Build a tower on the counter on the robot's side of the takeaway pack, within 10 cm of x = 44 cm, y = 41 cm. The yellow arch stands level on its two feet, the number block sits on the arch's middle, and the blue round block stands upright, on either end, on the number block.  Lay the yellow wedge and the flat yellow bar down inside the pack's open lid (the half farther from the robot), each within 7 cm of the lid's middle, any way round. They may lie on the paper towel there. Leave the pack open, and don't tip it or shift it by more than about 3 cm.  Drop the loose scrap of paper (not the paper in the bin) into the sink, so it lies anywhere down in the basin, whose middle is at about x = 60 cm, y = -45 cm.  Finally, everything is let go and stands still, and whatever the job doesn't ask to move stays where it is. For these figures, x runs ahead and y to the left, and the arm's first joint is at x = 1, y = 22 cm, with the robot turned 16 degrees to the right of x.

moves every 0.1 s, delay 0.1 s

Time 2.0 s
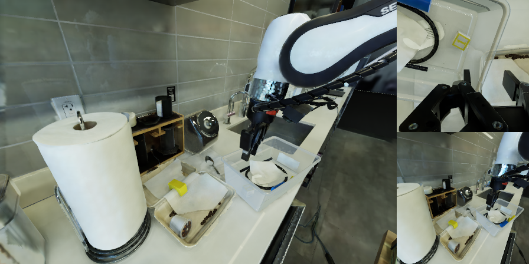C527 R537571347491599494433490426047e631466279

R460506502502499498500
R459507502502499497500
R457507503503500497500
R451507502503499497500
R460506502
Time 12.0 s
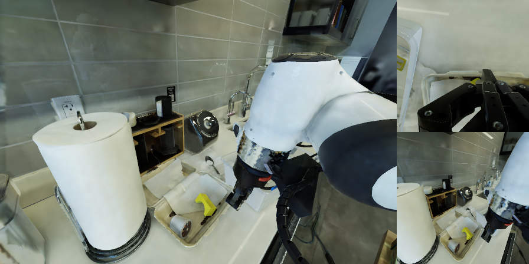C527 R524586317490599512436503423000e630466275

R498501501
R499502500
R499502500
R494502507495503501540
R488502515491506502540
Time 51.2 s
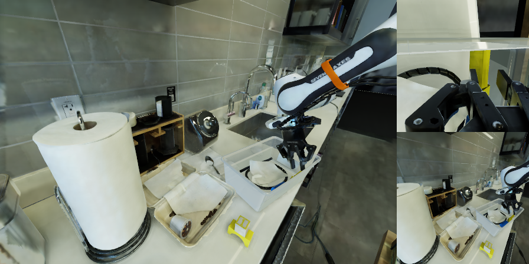C527 R600599368524591467553459425032e623471298

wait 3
R500504499499500499500
R500507497498500498500
R500511496497500497500
R500514496496500497500
R499516498497500497500
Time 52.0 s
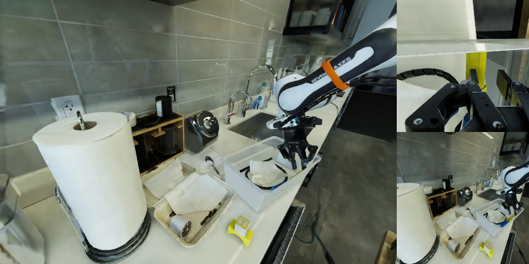C527 R601600366525590465552457426032e623471299

R497517500497500498500
R495517502
R494516503
R492516504
R491517506
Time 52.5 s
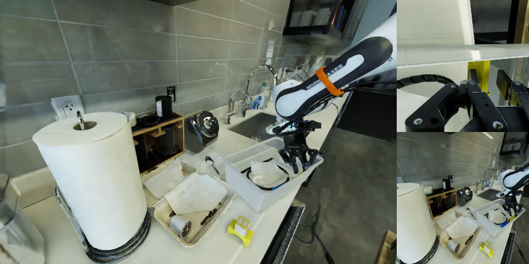C527 R602603365527589463550454427032e620472300

R490514507
R491512507
R491510507
R491509507
R491508507
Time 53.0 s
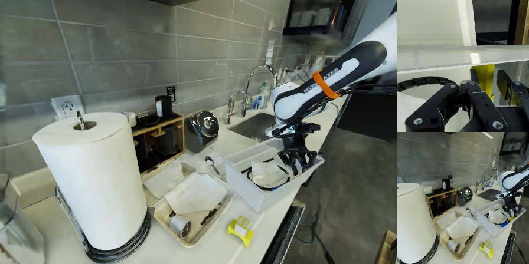C527 R602605365528588462550453427032e619473301

R491508507
R492507507
R495505506
R498503504
R500501503
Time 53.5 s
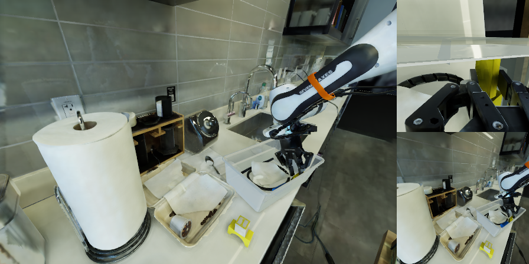C527 R600607366527589463551454427032e617473302

hold
hold
hold
R500499498
R500499498
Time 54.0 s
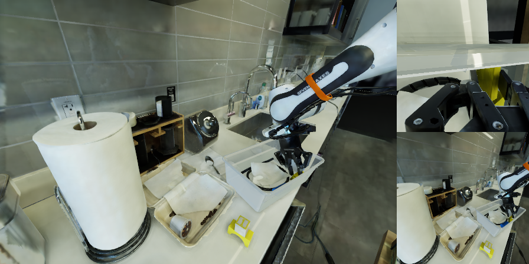C527 R600607367526589463551454427032e616474303

R500499498
R500499498
R500499498
R500499498
R499492499
R499485501
R496475505
R494465509
R490457515
R488452519
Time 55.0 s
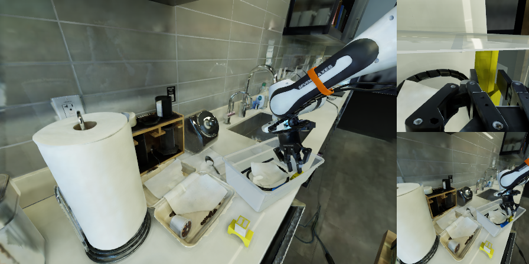C527 R597600369525590463552455427032e618473302

R492463515
R497477509
R501490503499500497500
R504496499499500497500
R504498498499500497500
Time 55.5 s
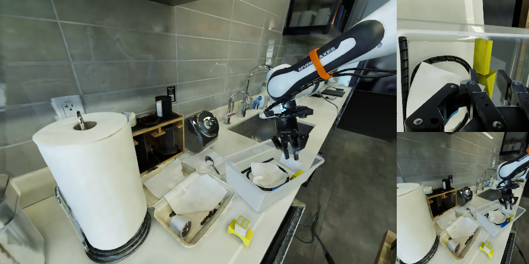C527 R594592373524590463552456427032e619472301

R503498500500500497500
R503498501
R502499502
hold
hold
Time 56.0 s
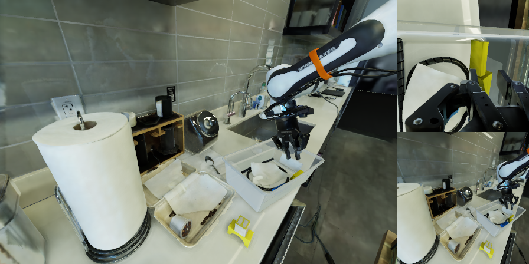C527 R595591373526589463552455427032e619472301

hold
hold
hold
R505507495502501499500
R510513489505501498500
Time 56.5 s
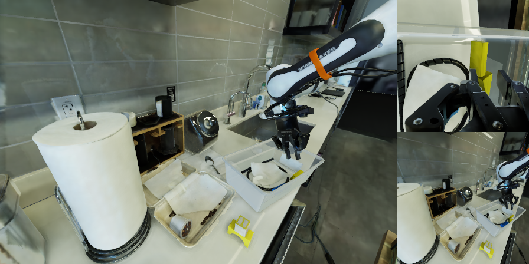C527 R596591373527589463551455427032e619472301

R514520484507502498500
R514524480508501499500
R510518481506501501500
R505515484505500503500
R501513488504500504500
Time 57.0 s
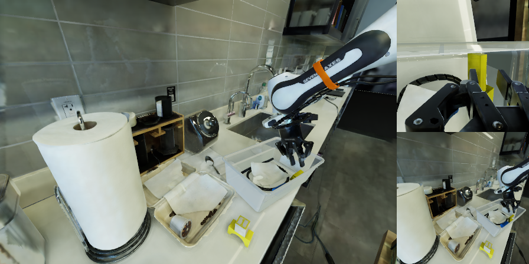C527 R601598370531589467547455424032e620472300

R499513491504500504500
R499514492503500503500
R499511492502500503500
R498511494502500503500
R497511495502500503500
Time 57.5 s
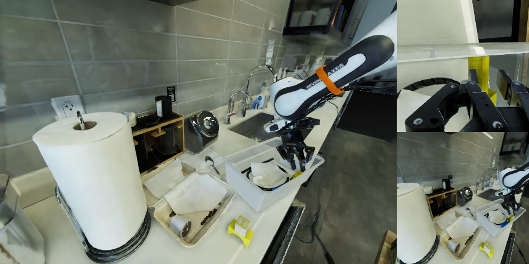C527 R601601369530590468547457423032e620472300

R497513496502500503500
R497514497502500502500
R497515497
R496515497
R496513497501500503500
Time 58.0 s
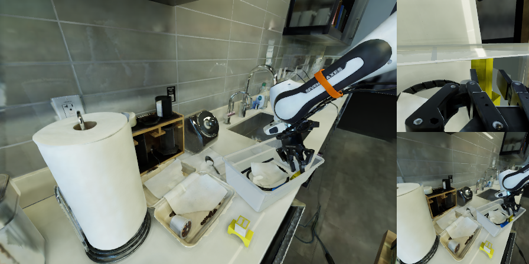C527 R601604369530590469547457423032e620472300

R496510497501500503500
R496507497501501503500
R496506497501501504500
R496505497501501504500
R496505497501501504500
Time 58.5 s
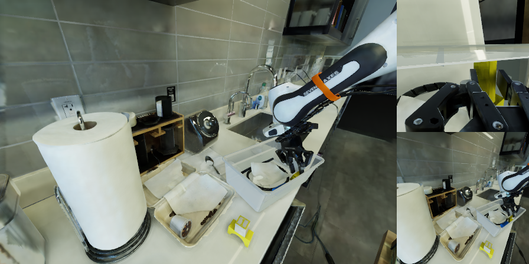C527 R601606369531590469547457423032e618473301

R497504496501501503500
R499502497
R499500497
R500498498
R500497499
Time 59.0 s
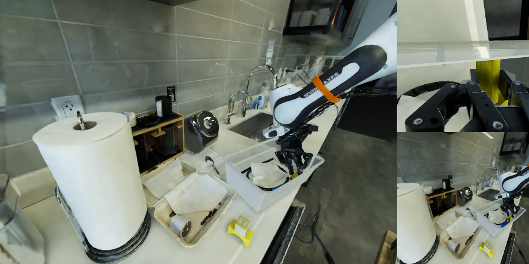C527 R600607368529591469547459422032e619473301

R500497499
R500498499
hold
hold
hold
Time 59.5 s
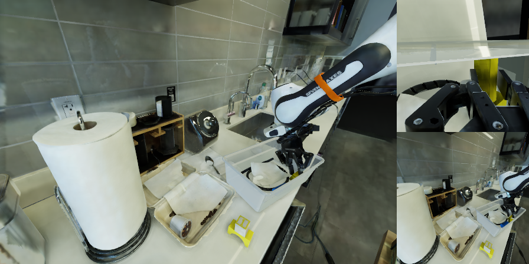C527 R600607368528591470547459422032e619472301

hold
hold
hold
hold
hold
R501500501500499500467
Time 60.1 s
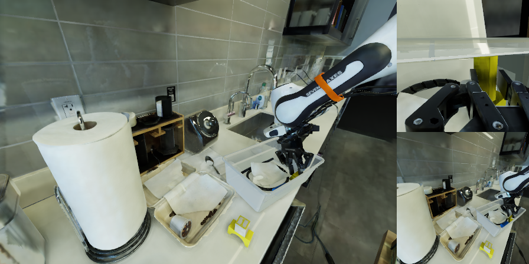C527 R600607367528591470548459422032e619472300

R500500501500499500467
R500500501500500500471
R500500501500500500478
R501501501500500499479
R501502500500500499479
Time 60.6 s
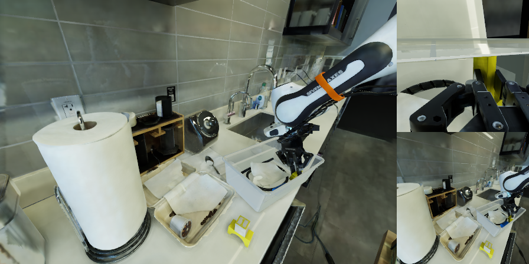C527 R600606368527591470548460422020e620472300

R501502500500500499479
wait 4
R499493503
R498484505
R490471507500502499490
R483460507500504499490
R469452505500510499482
R457448503500515500483
R450454499500518500483
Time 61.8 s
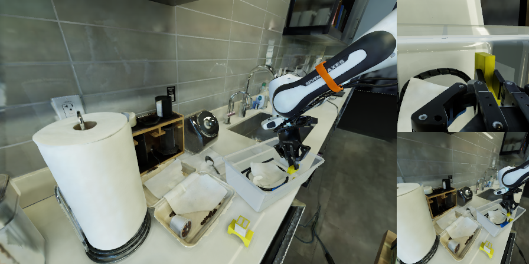C527 R595598370526592469546460420017e620471299

R449462496500519500483
R450469495499519499490
R464478495499515499490
R464479497499515498490
R462480497499516498490
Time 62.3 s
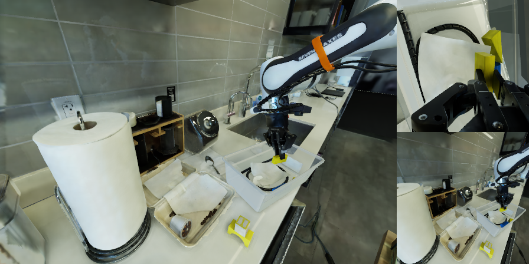C527 R579587369518593466530462412017e620471298

R456478497498518498490
R464482498498514498490
R462482498499514498490
R460482498499515498490
R455479497499518498490
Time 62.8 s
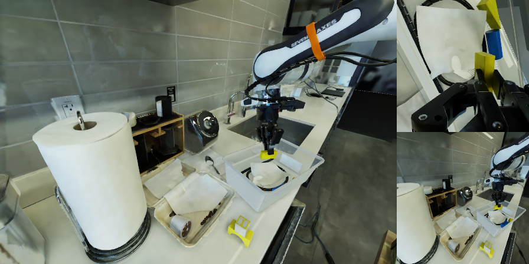C527 R566581368511593464515463408016e617472298

R464482498498514498490
R462483498498514498490
R459483498498516498490
R454482497498518498490
R463486497498514498490
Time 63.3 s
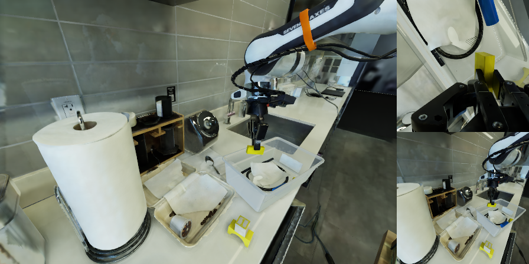C527 R550575367502593463497463407016e614473298

R461487497498514498490
R458489497498515498490
R452489496498517498490
R463491497499513498490
R460495498499514498490
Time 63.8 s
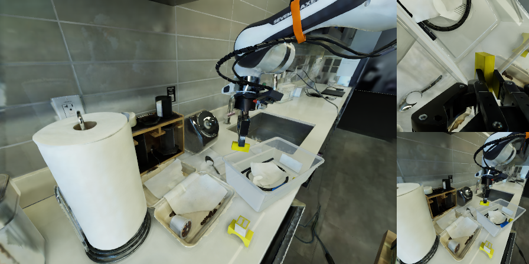C527 R537572365496593463483463409016e610474299

R457497499499516499490
R450499499499518499490
R446503499500519499490
R444507499500519499490
R444510499500520499490
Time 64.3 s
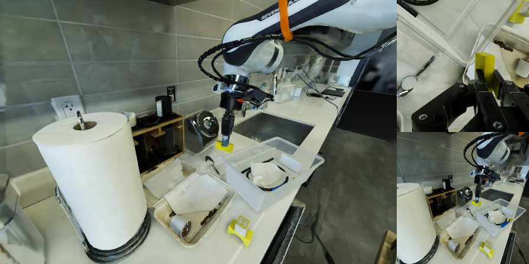C527 R521572363488593465465463414016e605477300

R459507500500515499490
R460510500500514499490
R458512500499515500490
R452514500499517500490
R461512500499514500490
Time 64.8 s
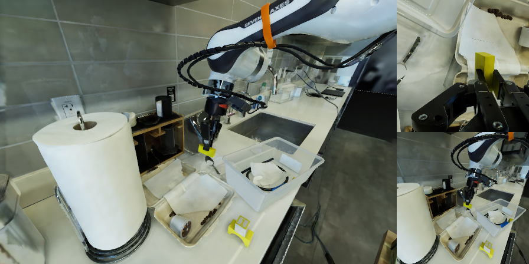C527 R506576362481593468450463422016e599480300

R459514499499514500490
R456515499499516500490
R451517498500518500490
R460514499499514500490
R459517498499514500490
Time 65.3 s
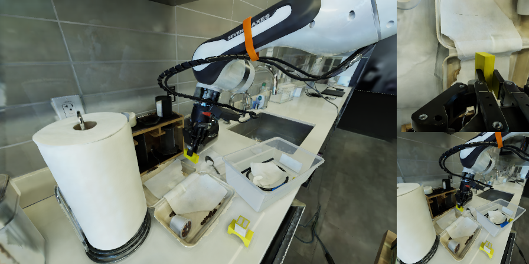C527 R494581362476593472439463430016e593484301

R457519499499515500490
R457520500499516500490
R460524499499514500490
R465525498499512500490
R471523499499510500490
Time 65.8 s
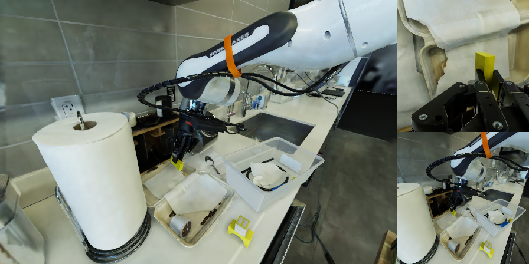C527 R482588361472593477429464440016e587489301

R479515500498507500490
R485513501498506500490
R488512501498504500490
R490512501498504500490
R491510500498503500490
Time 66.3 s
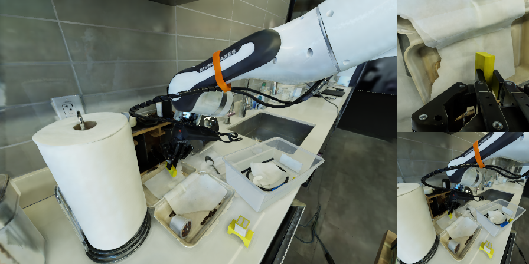C527 R477595361471593479425464444016e583493301

R492510499498503501490
R492509499498502501490
R493508499
R495509499
R495509499
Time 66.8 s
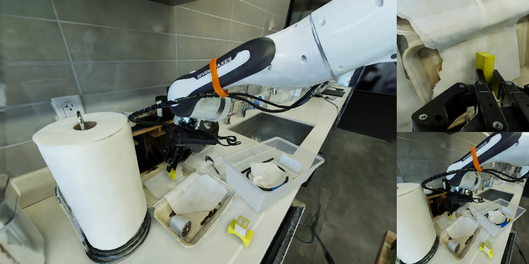C527 R477598361471593480424464445016e581495302

R495507499
R495505498
R495503498
R495501498
R495501498
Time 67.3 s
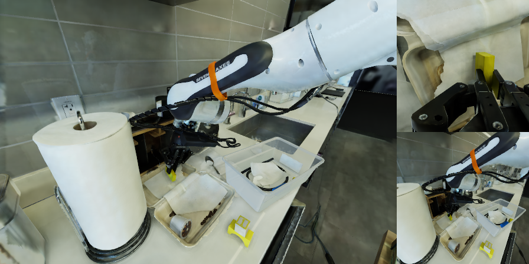C527 R477600361471593480424464446016e581496302

R495501498
R496501499
R497501501
R498500502
R498500501
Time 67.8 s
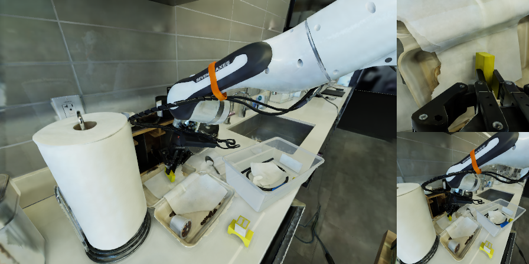C527 R476600361470593478424463447016e581496302

hold
hold
hold
hold
hold
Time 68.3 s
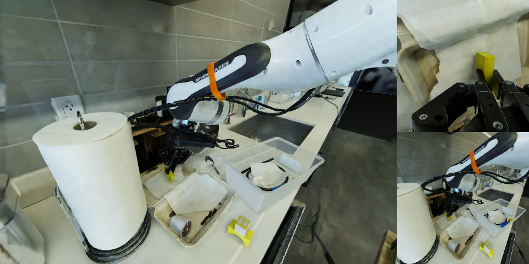C527 R475600361469593478424462447015e581496303

hold
R501500499500500499526
R501500499500500499526
R501500499500500499526
R501500499500500499518
R501500499500500499509
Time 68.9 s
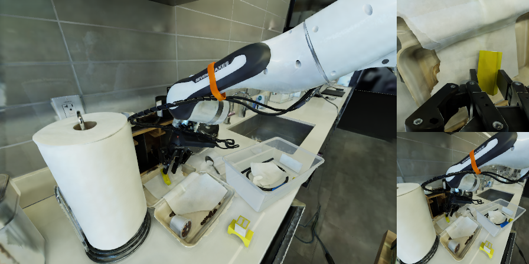C527 R475600361469593478424462447041e581496303

hold
hold
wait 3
R502500501
R502500502
R502500502
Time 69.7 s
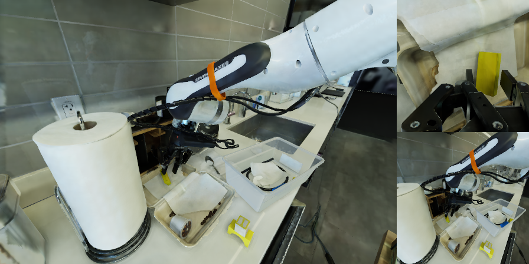C527 R475600360470593478424463447042e581496303

R506490503
R509480504500499500500
R519469505500494501500
R529461504499490501500
R539460502499485502500
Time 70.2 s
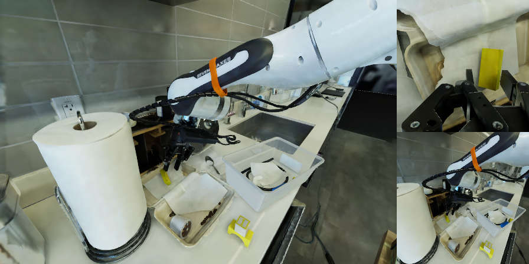C527 R478597362471593478424464445042e582495303

R547464501499481503500
R545473498499482503500
R548478495499481503500
R549480493499479503500
R545482492499480503500
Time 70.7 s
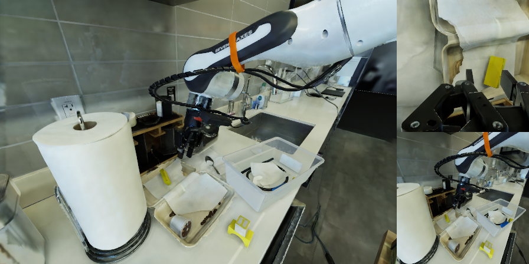C527 R492585366477593472438464431042e590488304

R547480493499479504500
R549479493499478504500
R546480493499480504500
R547480493498479504500
R548480493499478504500
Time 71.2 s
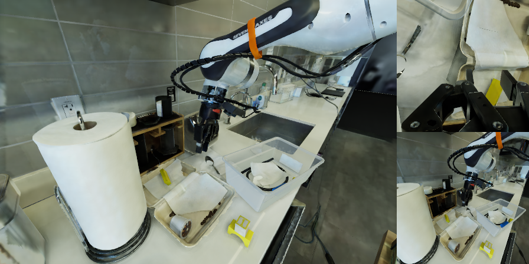C527 R508579366483593466455462419042e597483304

R544483493499479504500
R546485493499479504500
R548486493499478505500
R543489493499479505500
R546491493499479505500
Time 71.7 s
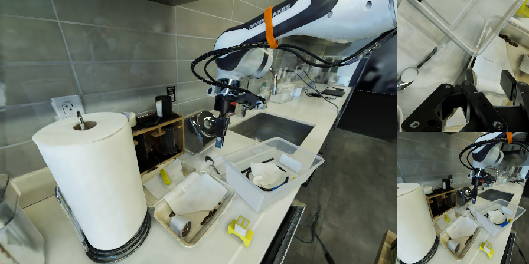C527 R522574367491592462474461412042e602480304

R548493493499477505500
R543495493499479505500
R544497493499479505500
R546498493499478505500
R542499492499480505500
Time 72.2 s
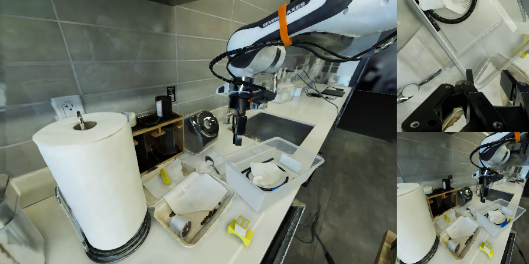C527 R539573368500592460498460408042e608477303

R544501493499479505500
R546503493499477505500
R541503492499479505500
R542505492498478506500
R544506492498478506500
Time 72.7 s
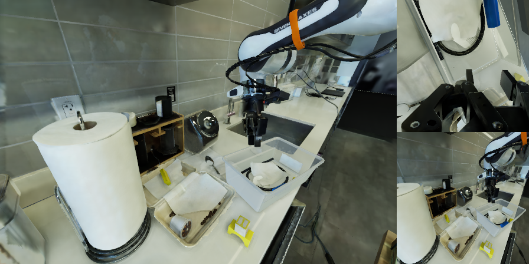C527 R555575369509591460519459411042e612475302

R541506492498479506500
R543507493499479506500
R544508493499477506500
R538507493499479506500
R536513491500481506500
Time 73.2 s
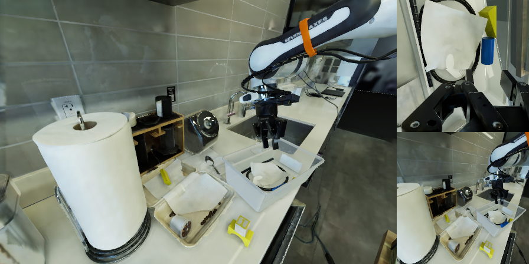C527 R570578370517590460538456418042e616473301

R531517491500482507500
R528519490501484507500
R521520489501487507500
R514518488501491506500
R509516488501493506500
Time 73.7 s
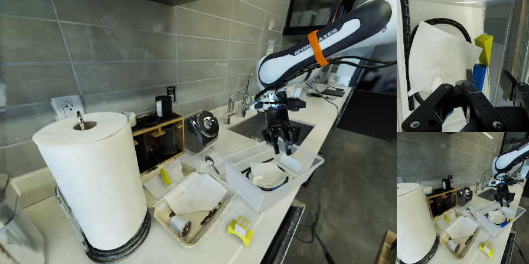C527 R581584368523589461551455426042e619472300

R505514489502494506500
R504512491502494506500
R503510492502495506500
R503509492502495506500
R503508492502495506500
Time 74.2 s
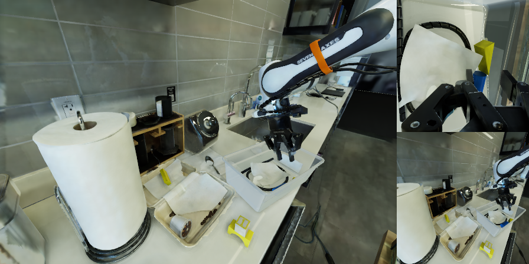C527 R584589366523589462553455428042e620472299

R503508492501495506500
R502505493501496506500
R500503495501496506500
R499501496502496506500
R499501496502496506500
